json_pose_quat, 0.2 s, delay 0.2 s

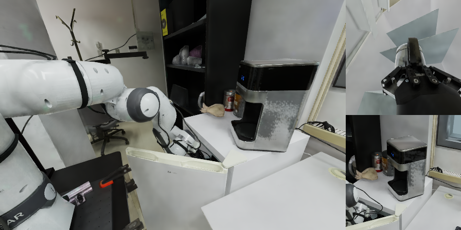R 672 238 -258, 56 -30 -77, 45 89 -3, 29. Camera 249 -297 416, 33 84 -42, 92 -40 -7
{"arm": {"position": [0.672, 0.238, -0.258], "rotation": [0.324, 0.212, 0.917, -0.090], "gripper": 0.029}}

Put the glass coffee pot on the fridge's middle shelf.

{"arm": {"position": [0.675, 0.240, -0.268], "rotation": [0.313, 0.209, 0.923, -0.077], "gripper": 0.000}}
